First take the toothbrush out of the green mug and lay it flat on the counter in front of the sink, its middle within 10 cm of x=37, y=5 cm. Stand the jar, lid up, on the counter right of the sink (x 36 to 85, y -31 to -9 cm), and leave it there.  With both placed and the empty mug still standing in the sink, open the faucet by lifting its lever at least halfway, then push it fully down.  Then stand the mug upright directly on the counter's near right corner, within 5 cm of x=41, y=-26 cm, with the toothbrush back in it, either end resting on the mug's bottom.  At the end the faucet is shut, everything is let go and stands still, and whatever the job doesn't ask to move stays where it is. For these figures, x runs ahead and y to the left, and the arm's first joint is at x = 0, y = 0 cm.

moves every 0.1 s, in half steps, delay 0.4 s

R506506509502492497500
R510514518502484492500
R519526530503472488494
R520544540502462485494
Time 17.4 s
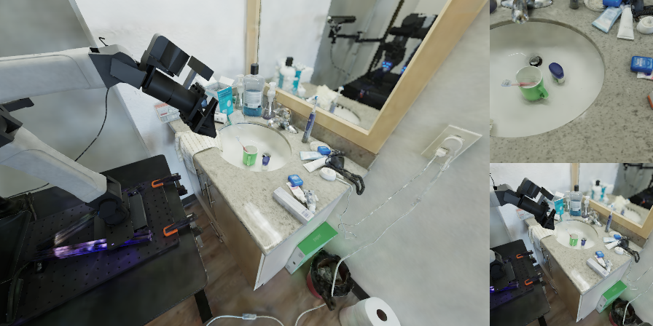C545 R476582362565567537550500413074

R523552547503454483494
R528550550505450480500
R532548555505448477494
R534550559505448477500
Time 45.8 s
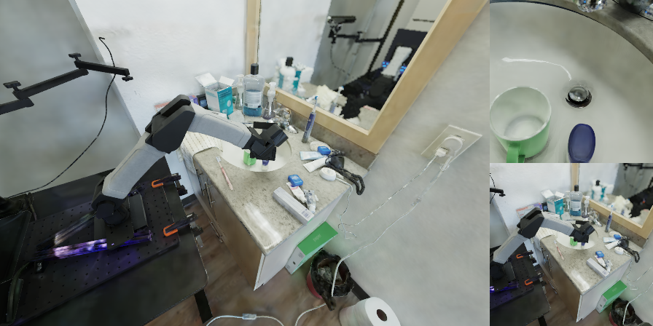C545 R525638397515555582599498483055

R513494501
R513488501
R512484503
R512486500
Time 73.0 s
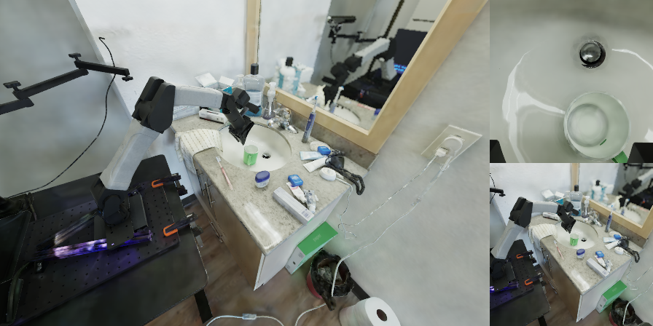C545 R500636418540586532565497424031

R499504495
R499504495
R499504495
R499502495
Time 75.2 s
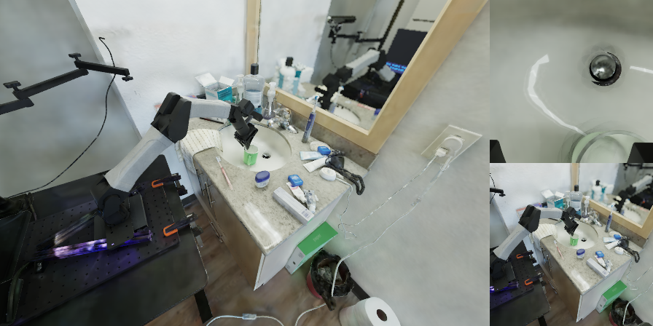C545 R505651424539587531566498425031

R514500504
R514498504
R512494503
R514492504
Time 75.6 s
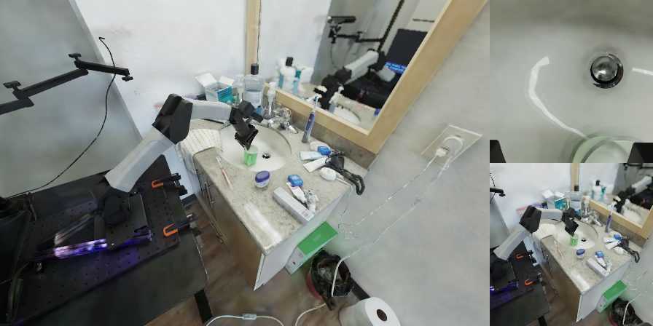C545 R506652425540586532566498425031

R512494503
R510494504
R503498502
hold
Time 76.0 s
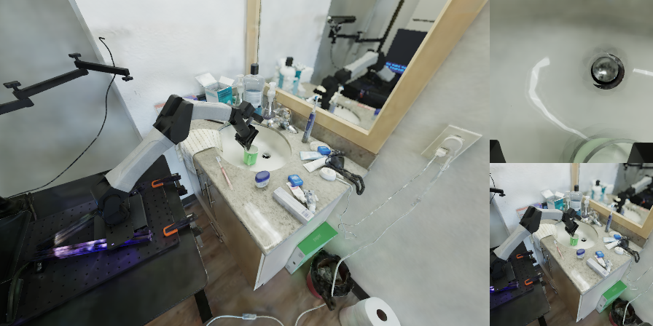C545 R507653425540586533566499424031

hold
hold
R497502501500498500469
R497500501500500500469
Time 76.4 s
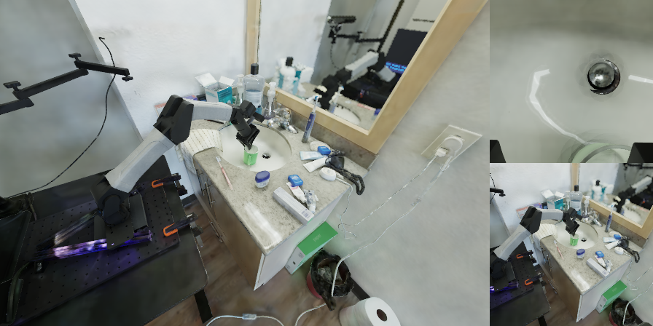C545 R508652425541585534565499424031

R497500501500500500483
R497502498500500500495
R497502498500500500495
R497502498500500500495
R496476495
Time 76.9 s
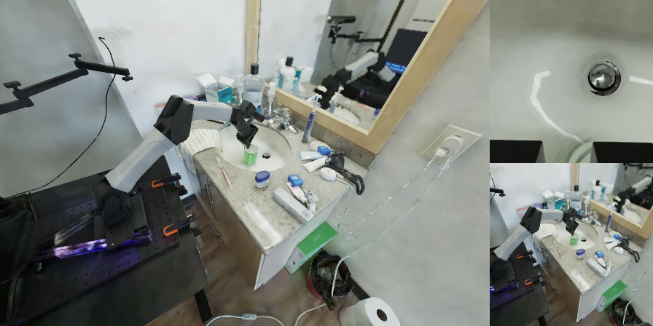C545 R508652426541585534565499424005

R497450493
R491412476
R486376461
R485342444
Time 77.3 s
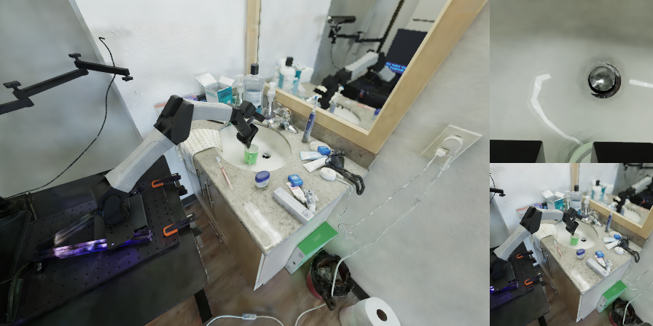C545 R509652426541584535565499424005

R497354456504500493495
R496350449505500491495
R493362435504498493495
R478370414
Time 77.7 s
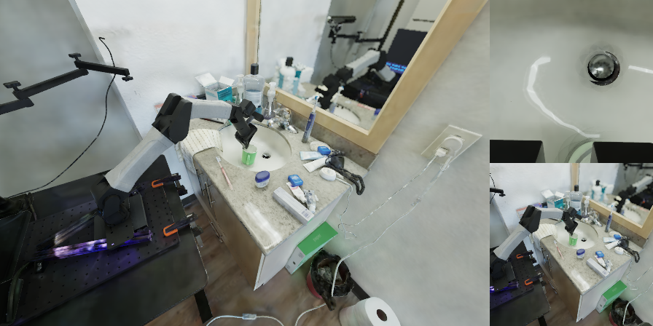C545 R505646421537587532565499424005

R484368396499494497495
R494364391501492494495
R501370383504486493495
R504380378504484493495
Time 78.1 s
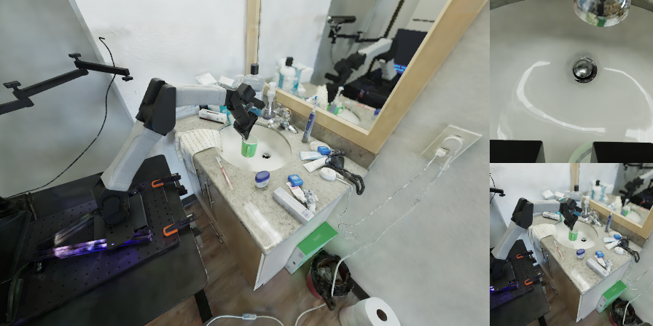C545 R504627413539586533565500424005

R503392376501480494495
R501402376500478496495
R496418392500478496495
R491430403502478497495
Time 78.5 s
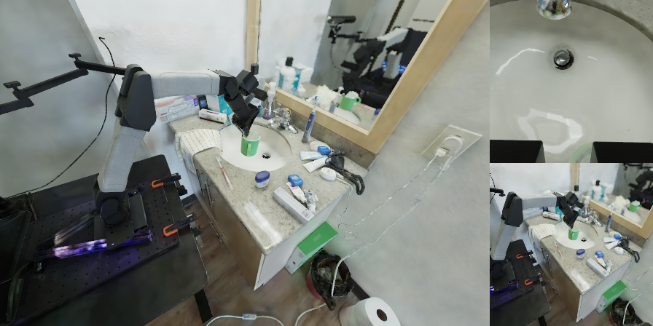C545 R506610396541584536567500426005

R489434414503478495495
R485446444503482495495
R488454443502482492495
R490460435502482492495
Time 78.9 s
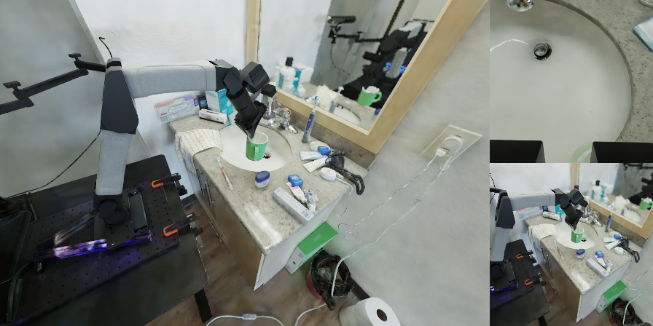C545 R510601377539583539571499430005

R492462420504482493495
R493464435504486493495
R495472431502486492495
R493480435502484492495
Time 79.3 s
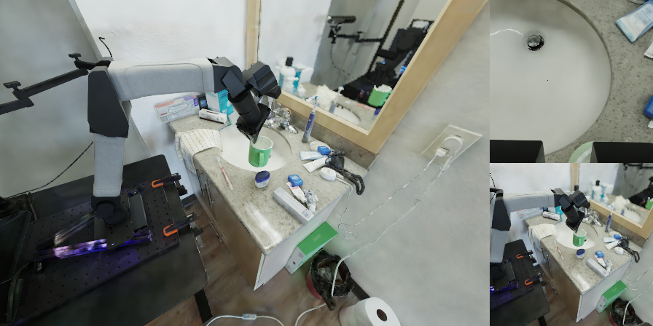C545 R510598367537583542576500435005

R492488429502482492495
R492482448502484492495
R494486440504486490495
R497488440505484489495
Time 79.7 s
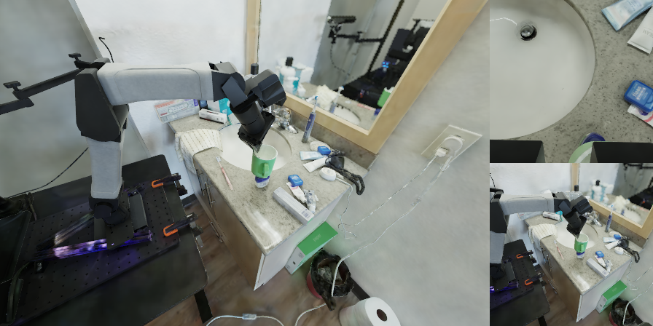C545 R512598354536582544578500437005

R498500431505484489495
R501490449503486488495
R506494445503486488495
R508498444503484488495
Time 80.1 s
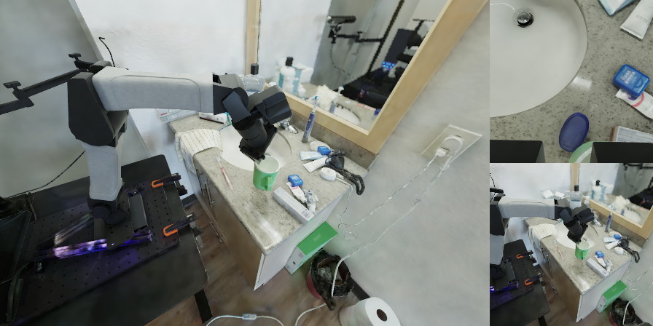C545 R512602344533582547581501441005

R509510435504484490495
R504512451503488495495
R501536461501490498495
R498544480501490498495
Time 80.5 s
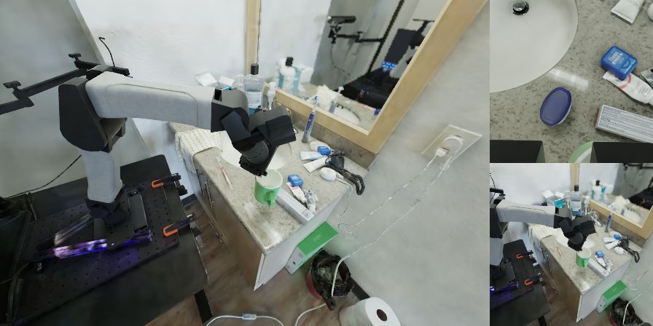C545 R514603333534580550583499445005

R499548490501488498495
R506530494502492497495
R513524498502494492495
R512518496502496492495
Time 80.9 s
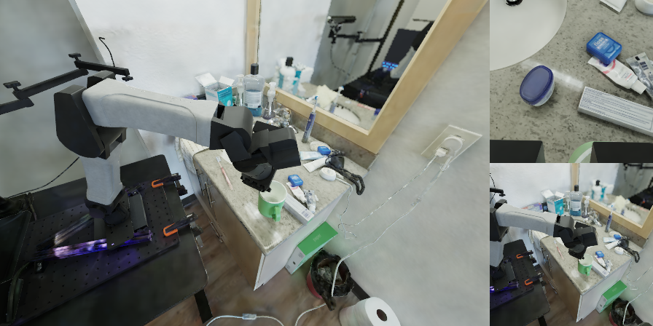C545 R514607325534579551584498446005

R509520496501498494495
R511516497501498494495
R511514497500498493495
R511510497501498494495
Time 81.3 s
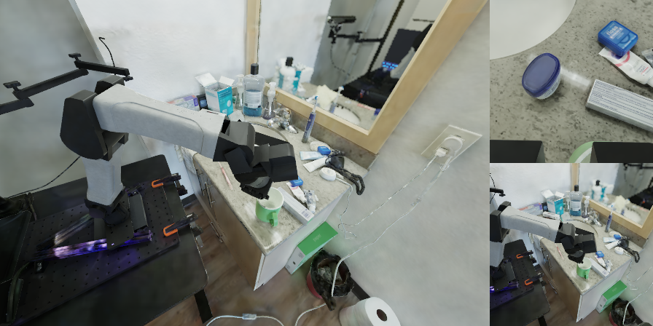C545 R513614325531579552586500450005

R508510498
R508510498
R507514497
R507510497
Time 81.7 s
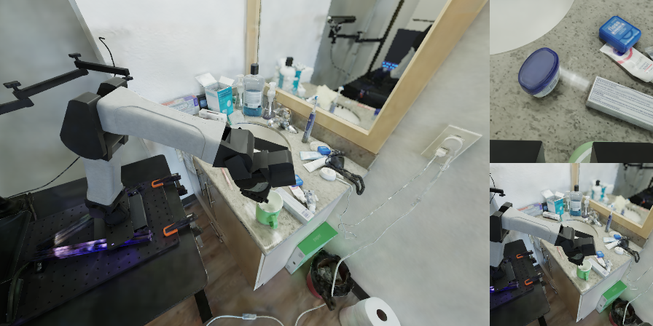C545 R514617325531579553587499450005

R504508498
R502508497
R499508497
R499508497
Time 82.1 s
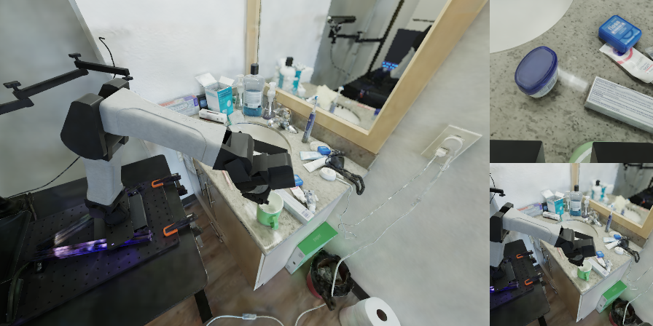C545 R515619325533578553587498450005

R499508497
R498508496
R498508496
R497508498
R497508498
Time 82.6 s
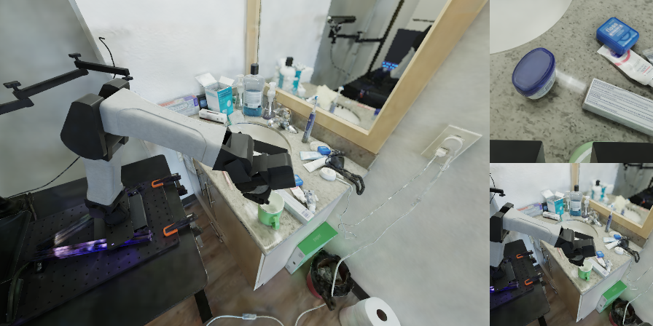C545 R515619325533578553587497450005

R497508498
R497508498
R497508498
R497508498
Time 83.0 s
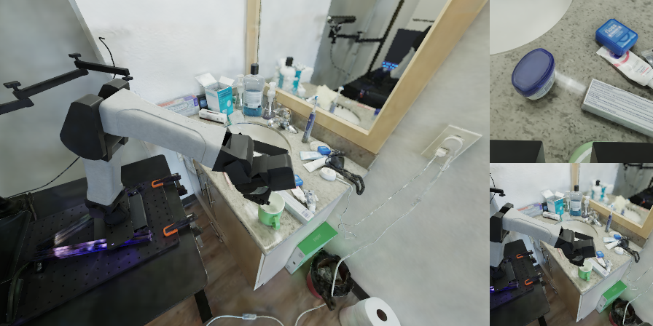C545 R515619325534577554587497451005

R498506499498502503525
R498504499498502503525
R498502499498502503522
R503488499
R505452499
R508426498
R511388497
R515362495497500493500
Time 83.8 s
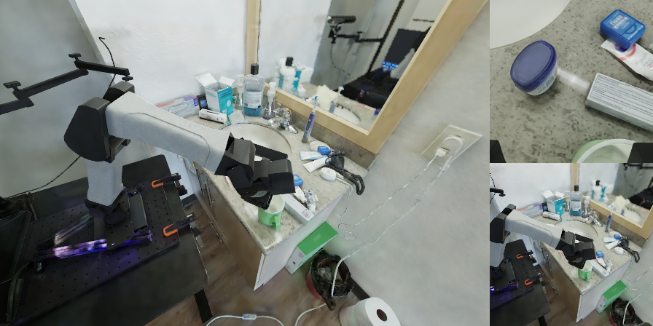C545 R514622324531578554587499451031

R491380515488490497500
R461414537479480504500
R434464554472472511500
R425482573468464511500
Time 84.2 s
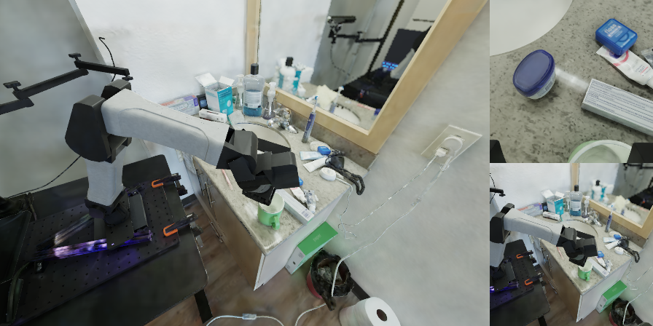C545 R517612324533578554587497451031

R427480573465462504500
R429476562463464499500
R436468555462464493500
R442464553464464490500
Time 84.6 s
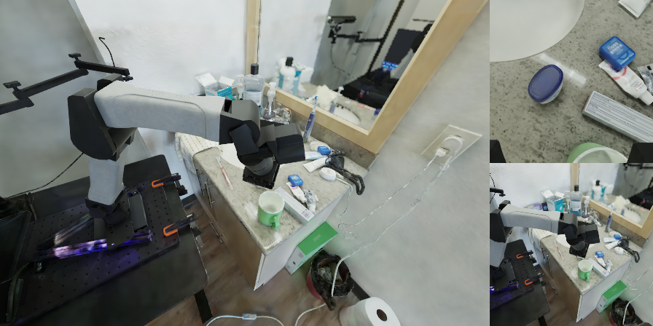C545 R513607331524584549593496462031

R446466554464464490500
R446470554464464490500
R448472555463466491500
R447472552466466491500
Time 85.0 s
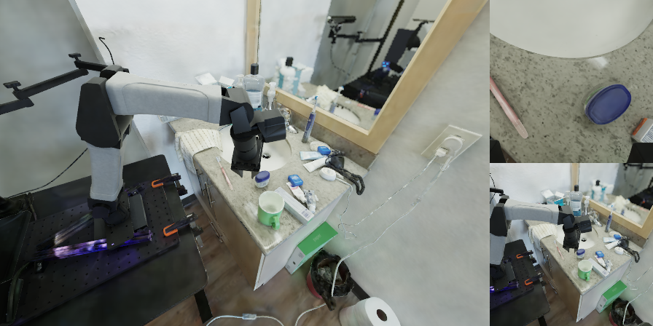C545 R502611342510592537599495484031

R449470553466466491500
R447472552466466491500
R448472550466466491500
R452478548468468495500
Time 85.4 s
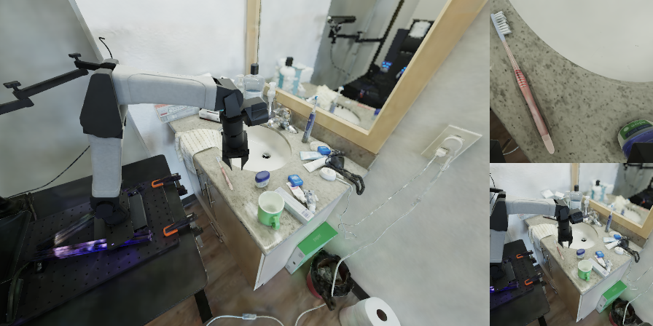C545 R493614354503598521600495507031

R465478530475478494500
R479494515482486496500
R489502510486492496500
R493508507489494495500
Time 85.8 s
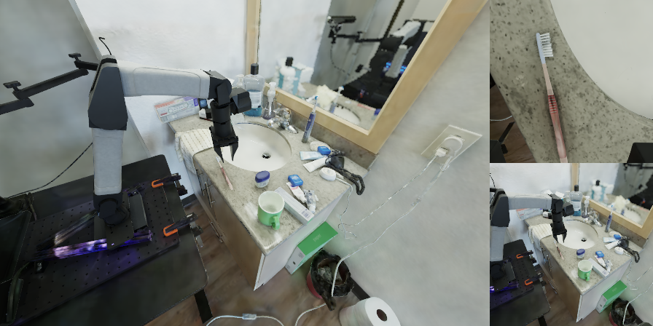C545 R486614363502600507597496526031

R494510510491494495500
R494504517496494495500
R498494518500494493500
R504492516502498492500
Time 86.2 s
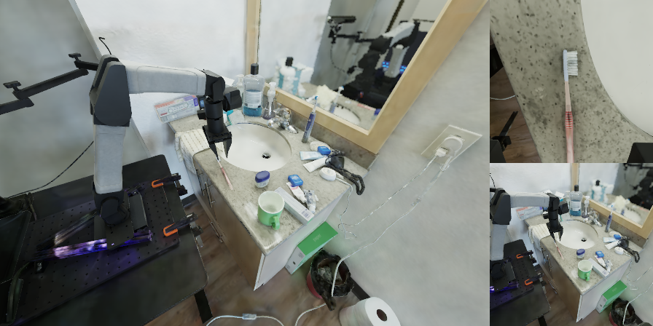C545 R481617366500600496594501535031

R506494513502498492500
R506496513502498492500
R506498513502498492500
R506496513502498492500
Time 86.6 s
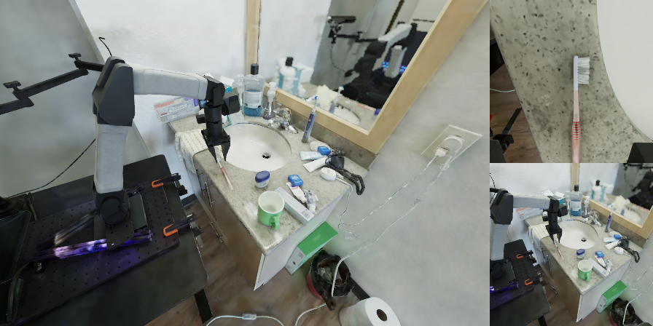C545 R480621367500600493593503537031

R505492515504498493500
R507486516504500493500
R505482515504500493500
R505482515503500495500
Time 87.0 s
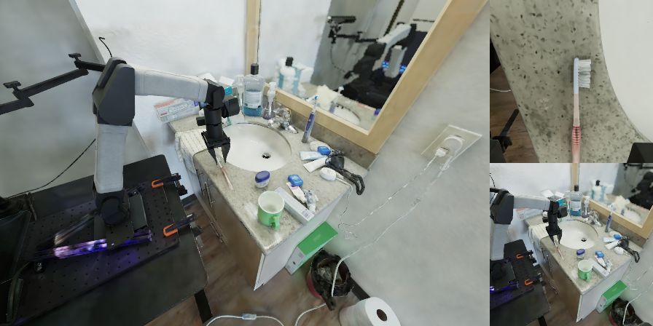C545 R480623367500600492593503538031

R505480515503500495500
R503480514503500495500
R504480512504500493500
R506480509503500495500
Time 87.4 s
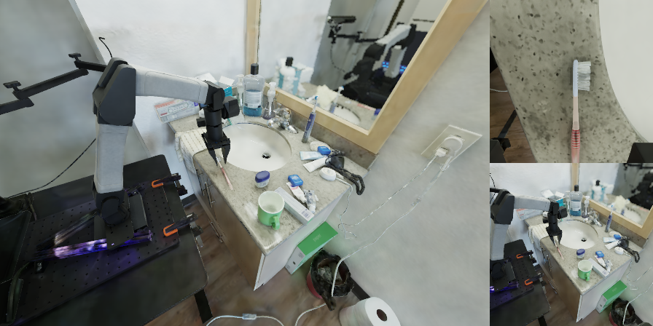C545 R480624367500600492593503538031

R506482506
R505484503
R501490498
R496494495
R498496496
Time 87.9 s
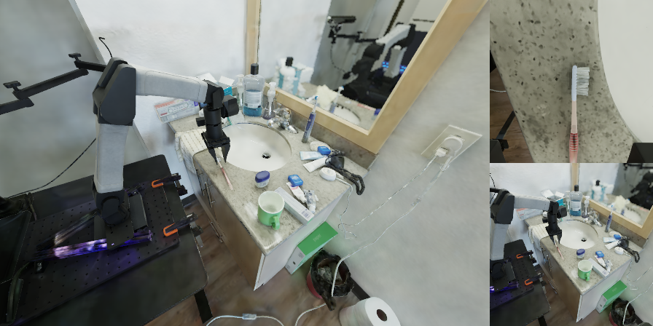C545 R480623369502600494592501539031

R499496497
R498496499
R498496499
R500496500
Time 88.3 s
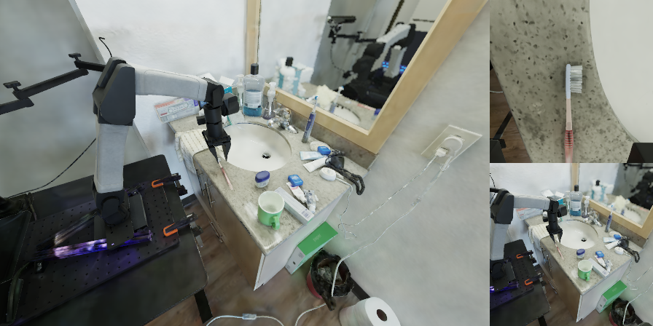C545 R480622369502600493592500538031

R501496498
hold
hold
hold
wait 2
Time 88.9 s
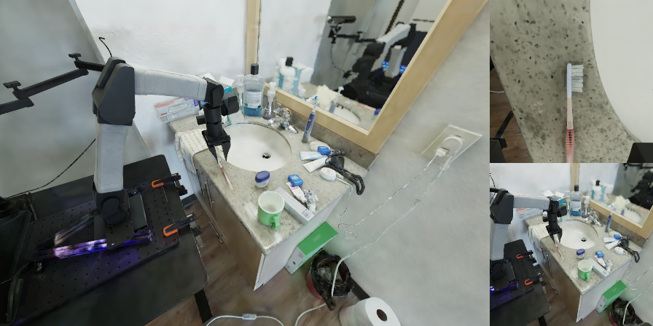C545 R480622369503600494592500538031

R496518507
R493536515
R492552516
R491560518
R496560518
R501548514
R503548511
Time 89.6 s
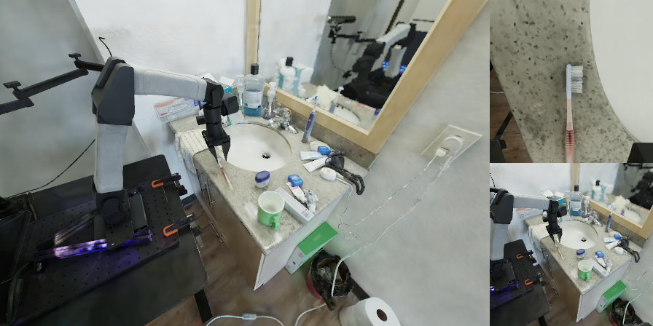C545 R480623369503600494592500538031

R500552507
R496558502495500504500
R495558501494498506500
R495552501495498504500
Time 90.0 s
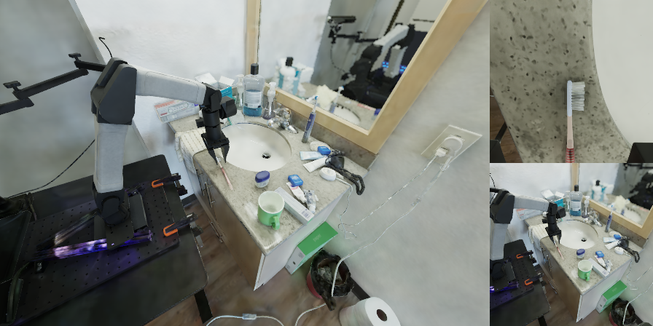C545 R480626371505600496592497538031

R496548502495498504500
R496550502495498504500
R496548502495498504500
R493546503495498504500
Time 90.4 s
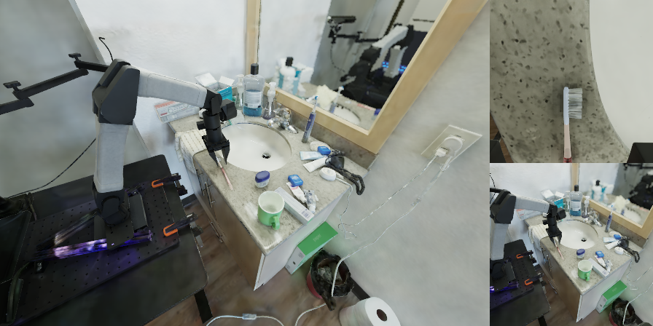C545 R480629371505600495592497538031

R493542503494498506500
R495538501496500507500
R495536501496500507500
R495534501497500505500
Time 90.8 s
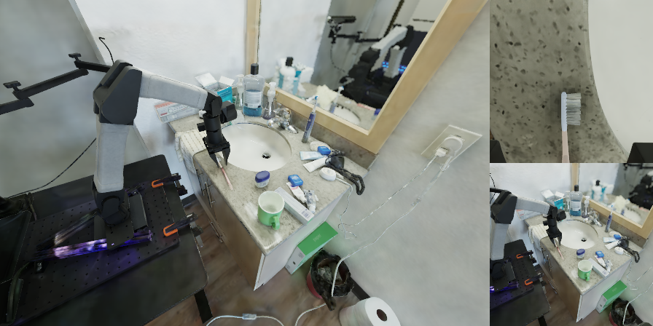C545 R480631371505600496592497538031

R495532501497500505500
R495528501
R495520501
R495510501
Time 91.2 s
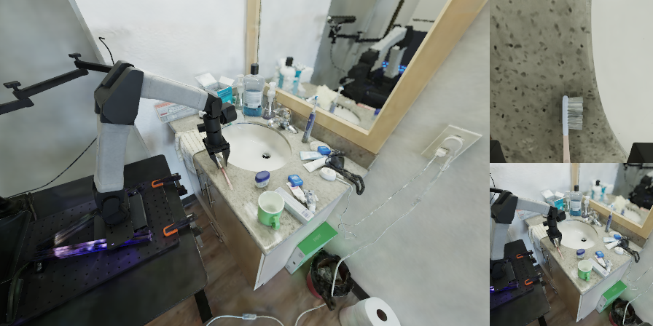C545 R480632371505600495592497538031

R497508501
R496508502
R497508501
R497506501
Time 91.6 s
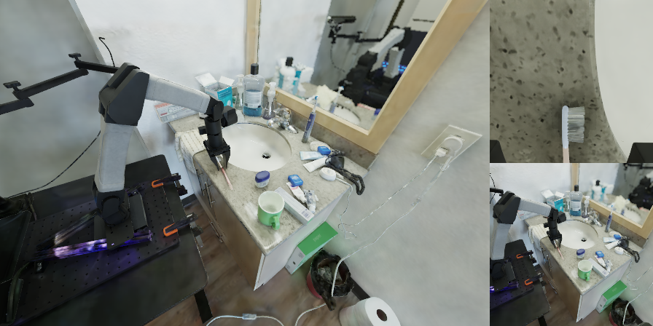C545 R480635371504600494592499538031

R497506501
R497506501
R497506501
R497506501
R497506501
R497506501
R497508501499500502489
R497510501499500502489
R502510501502500501477
R501508498502500501483
R503508499502498501492
R503508499502498501495
R504510498502500501495
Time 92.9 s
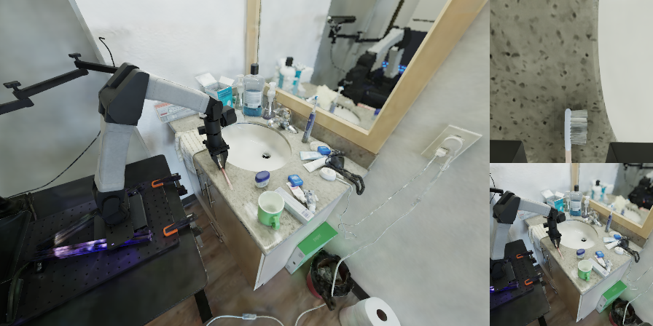C545 R479635371504600493592499538008

R504508498502500501495
R504482498
R504454498
R506414494513506501495
R511374490523510500495
R520344486535518496495
R519360484530516490495
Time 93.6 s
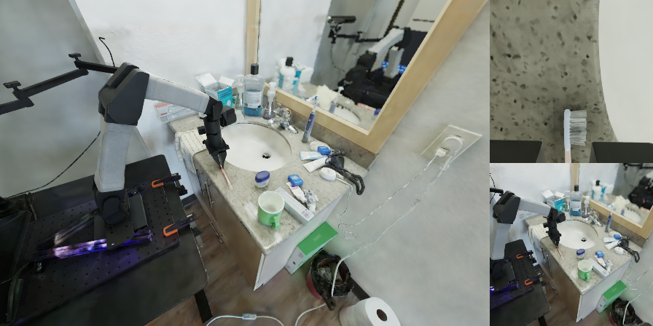C545 R479635371504600493592499538005

R518354483535518489495
R511358481537520492495
R513348480544524494495
R518336474549526493495
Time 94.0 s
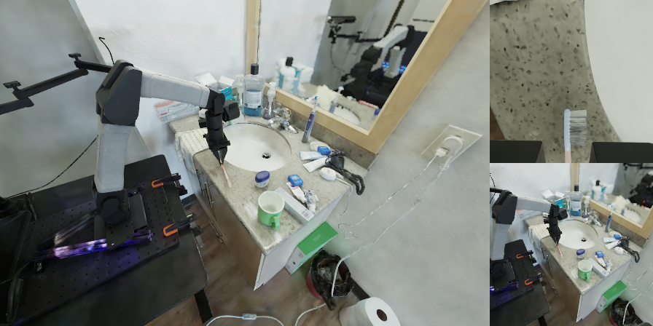C545 R481624371501600504595498531005

R517334468550528491495
R519346462550526491495
R516362458549526493495
R523380451548524494495
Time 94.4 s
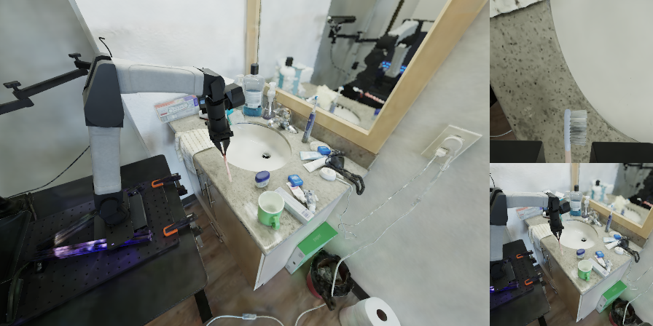C545 R485610369503598522598492519005

R529390445549524493495
R514408462537516492495
R520418460536514491495
R528422458535516489495
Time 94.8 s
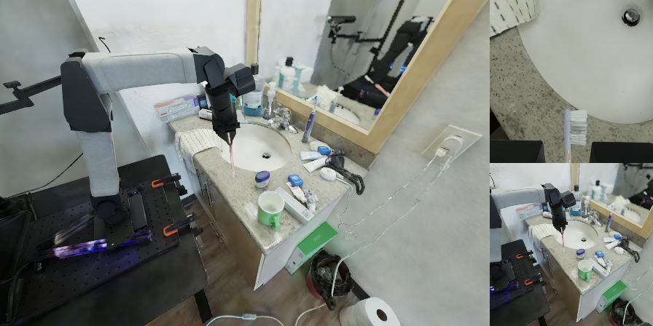C545 R492595363510590543599488501005

R527426463533512488495
R540434450533516488495
R550440446535518489495
R549444455531514488495
